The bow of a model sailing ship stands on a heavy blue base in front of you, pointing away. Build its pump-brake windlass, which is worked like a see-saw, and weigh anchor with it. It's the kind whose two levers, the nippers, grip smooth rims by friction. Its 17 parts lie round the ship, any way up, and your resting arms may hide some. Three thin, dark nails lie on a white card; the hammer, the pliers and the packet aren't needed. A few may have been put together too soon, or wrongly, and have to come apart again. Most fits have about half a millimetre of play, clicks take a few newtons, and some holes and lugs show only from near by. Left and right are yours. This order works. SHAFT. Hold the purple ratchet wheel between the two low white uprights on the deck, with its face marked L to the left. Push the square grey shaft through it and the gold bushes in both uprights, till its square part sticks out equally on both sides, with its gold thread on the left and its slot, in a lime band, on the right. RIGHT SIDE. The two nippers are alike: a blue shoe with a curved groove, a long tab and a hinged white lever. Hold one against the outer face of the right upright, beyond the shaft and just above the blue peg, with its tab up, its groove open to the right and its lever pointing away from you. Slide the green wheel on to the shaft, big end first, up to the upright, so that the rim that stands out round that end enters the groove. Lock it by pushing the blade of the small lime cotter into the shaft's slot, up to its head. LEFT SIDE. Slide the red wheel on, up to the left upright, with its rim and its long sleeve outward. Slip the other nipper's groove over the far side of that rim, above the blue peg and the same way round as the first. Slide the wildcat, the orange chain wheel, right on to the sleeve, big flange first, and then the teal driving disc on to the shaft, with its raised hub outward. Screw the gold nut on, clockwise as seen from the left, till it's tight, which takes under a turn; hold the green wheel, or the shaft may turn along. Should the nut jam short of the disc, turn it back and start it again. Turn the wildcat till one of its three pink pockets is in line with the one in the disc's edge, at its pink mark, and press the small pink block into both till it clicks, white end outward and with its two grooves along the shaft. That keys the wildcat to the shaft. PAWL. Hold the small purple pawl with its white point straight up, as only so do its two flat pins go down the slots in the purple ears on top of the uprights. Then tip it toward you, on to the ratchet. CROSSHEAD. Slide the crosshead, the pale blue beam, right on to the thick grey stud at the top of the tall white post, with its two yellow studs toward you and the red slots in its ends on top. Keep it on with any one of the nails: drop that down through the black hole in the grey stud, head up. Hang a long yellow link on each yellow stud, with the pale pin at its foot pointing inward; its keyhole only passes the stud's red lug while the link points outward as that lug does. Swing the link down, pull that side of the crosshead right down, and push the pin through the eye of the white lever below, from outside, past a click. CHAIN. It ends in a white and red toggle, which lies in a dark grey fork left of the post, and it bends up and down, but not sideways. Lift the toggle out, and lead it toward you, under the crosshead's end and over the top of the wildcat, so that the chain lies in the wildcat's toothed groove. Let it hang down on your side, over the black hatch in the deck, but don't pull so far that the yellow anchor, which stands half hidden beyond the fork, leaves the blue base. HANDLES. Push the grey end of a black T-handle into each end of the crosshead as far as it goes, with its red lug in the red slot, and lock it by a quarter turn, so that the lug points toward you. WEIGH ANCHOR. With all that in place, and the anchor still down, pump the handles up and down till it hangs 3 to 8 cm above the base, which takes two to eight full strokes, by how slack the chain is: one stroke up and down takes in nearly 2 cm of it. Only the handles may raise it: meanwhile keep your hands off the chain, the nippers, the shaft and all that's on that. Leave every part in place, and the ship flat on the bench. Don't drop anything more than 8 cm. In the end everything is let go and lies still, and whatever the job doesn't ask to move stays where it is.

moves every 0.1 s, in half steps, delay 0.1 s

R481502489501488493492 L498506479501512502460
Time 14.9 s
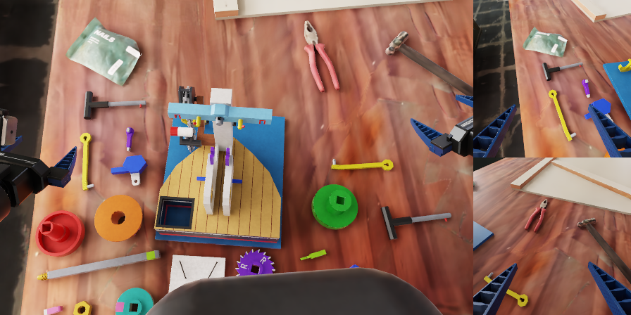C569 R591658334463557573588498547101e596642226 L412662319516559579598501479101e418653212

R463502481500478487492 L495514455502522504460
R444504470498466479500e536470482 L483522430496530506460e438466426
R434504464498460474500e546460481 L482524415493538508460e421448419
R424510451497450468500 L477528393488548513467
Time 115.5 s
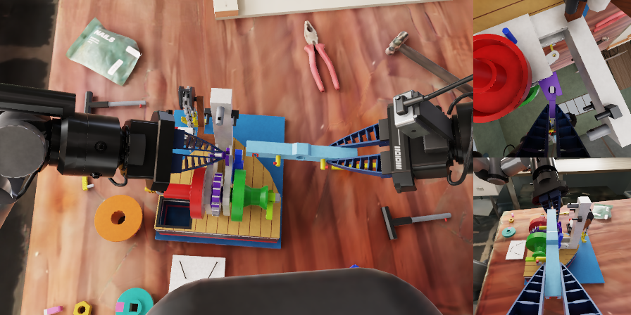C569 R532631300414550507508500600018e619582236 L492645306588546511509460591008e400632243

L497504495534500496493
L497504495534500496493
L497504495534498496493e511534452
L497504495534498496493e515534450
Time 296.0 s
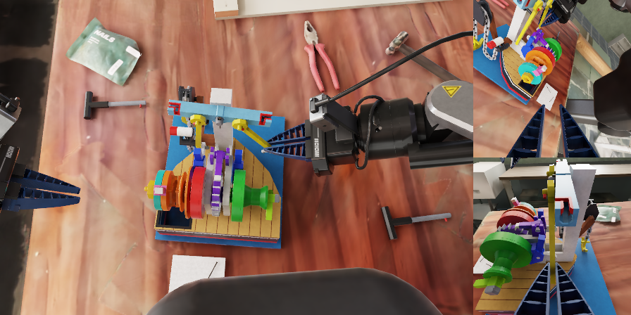C569 R510655314409541505505500600007e607596260 L441634286586551496531441425020e378580229

R486518498498500519494e490556494
R488514499498502514494
R488510499498500514494
R490510498497500513494
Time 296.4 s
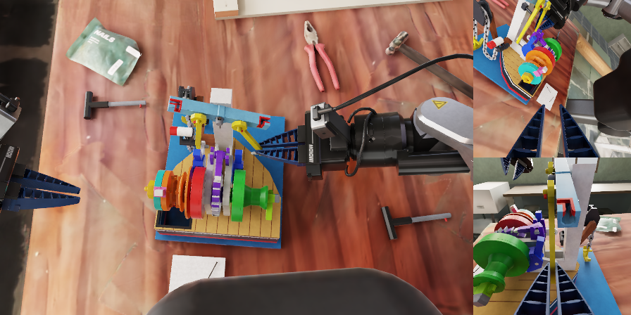C569 R507658314404528504505500600007e605607259 L441634286586551496531441425020e378580229

R491508500499502512494
R491508500501500511494
R491508500499500512494
R491508500499500512494
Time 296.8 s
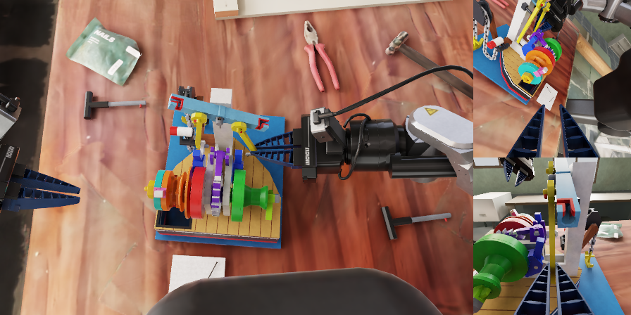C569 R504659314402520504505500600007e602613259 L441634286586551496531441425020e378580229

R495506498499500507494
R499504498
hold
hold
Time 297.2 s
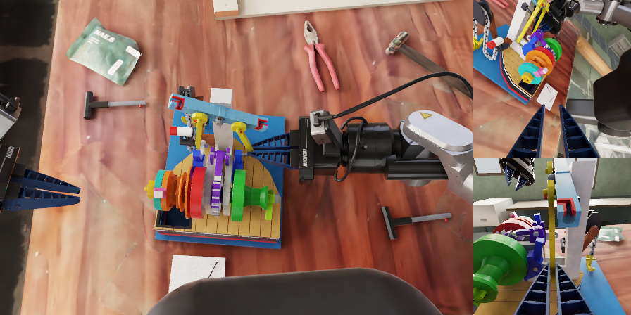C569 R503659314401515504505501600007e601616259 L441634286586551496531441425020e378580229

hold
R502502499501504497494
R503504501501508493494
R498502501502506499494
R494502501501502506494
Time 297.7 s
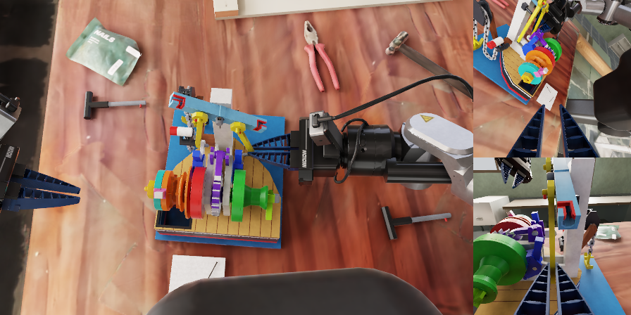C569 R503660314402517507508500600007e602616258 L441634286586551496531441425020e378580229

R491502500500500509494
R492502502500500509494
R492502502500502509494
R490502503500502509494
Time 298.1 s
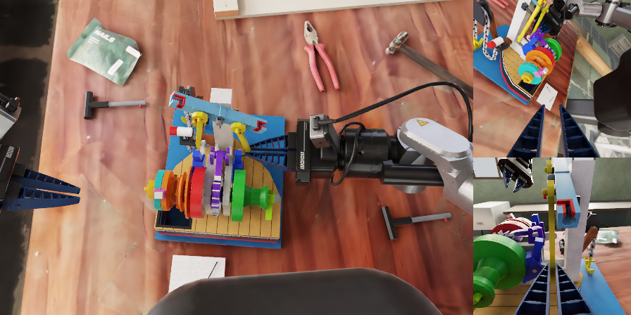C569 R502660314401511507507500600007e600619258 L441634286586551496531441425020e378580229

R490502503500502509494
R490500503501502511494
R490500503501500506494
R490500503
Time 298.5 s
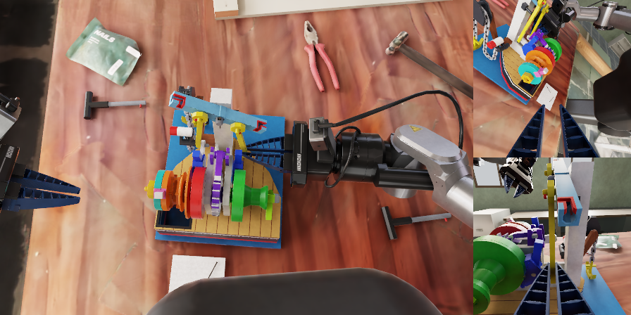C569 R500660314400504508508500600007e597623258 L441634286586551496531441425020e378580229

R492500502
R500500500
hold
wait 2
L506508512511504499512
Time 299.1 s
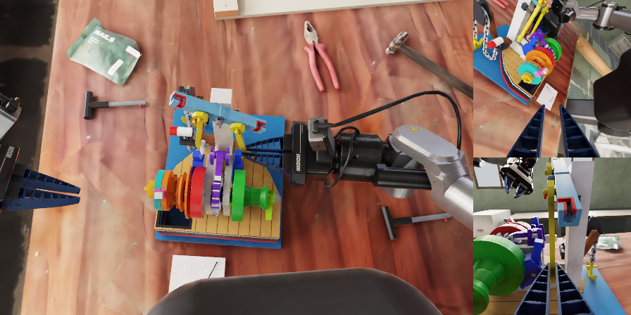C569 R500660314400504508508500600007e597624258 L441634286586551496531441425020e378580229

R502498499498500496494 L512516523522508500512
R502498499499500498514 L517524534534510501507
R500500500500500500506 L520528539540510500500
R520498499 L525536545549514500500
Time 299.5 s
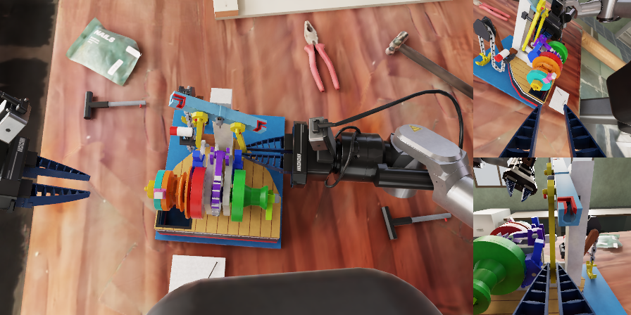C569 R500660314400505508508501600012e598623257 L444638292586551501526457413032e378583231

R543496496 L527540553555516501500
R567496500 L533542560561518501500
R577494497 L534546566564518499500
R589492498 L532546562563518500500
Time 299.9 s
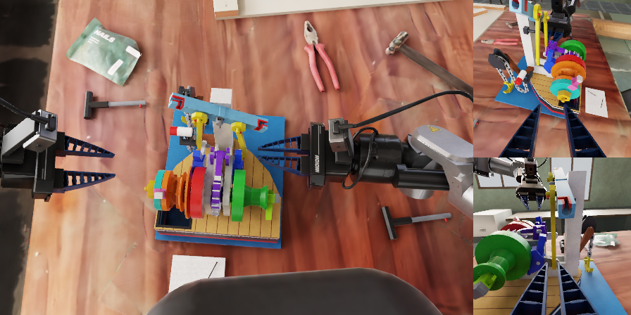C569 R510659313400504507507501600013e601621255 L450646304586549512513500401032e380591235

R592490496 L531544561560518499500
R586490497 L528540555555516499500e522580518
R577490497 L526538552551512499500e526578516
R564490499e511496486 L523530545544510498500
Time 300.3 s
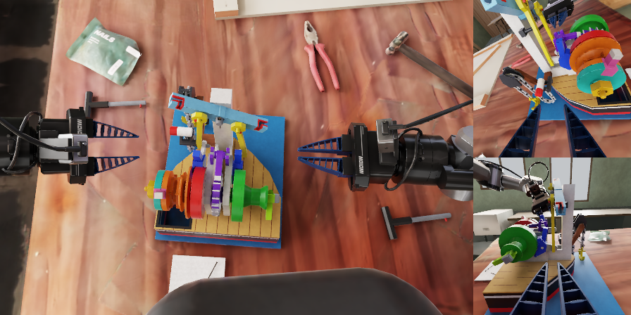C569 R527657311400504507507501600013e606617252 L456655316588542520500543410032e384605240

R554492500e507500487 L520526539538510499500
R530496501 L517522534531508500500
R510500502 L514518529526506498500
L508510516513504500500
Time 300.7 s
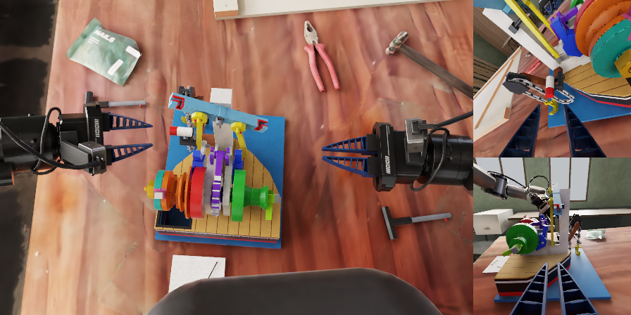C569 R536656311400505508508501600013e607617250 L460661323590536524494566425032e389615243

L503504505
hold
hold
hold
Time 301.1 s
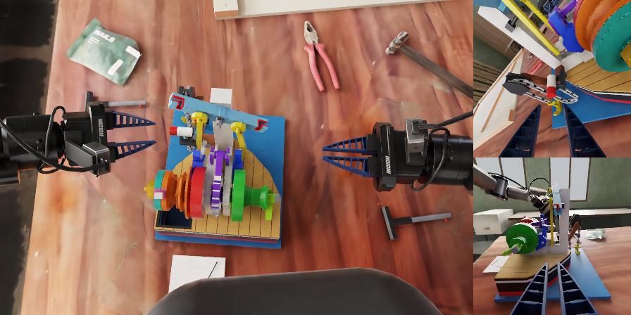C569 R536656311400505508508501600013e607617250 L461662325590535525493569428032e390617245

L511504504
L524508508
L529508508
L523506506
L513504503
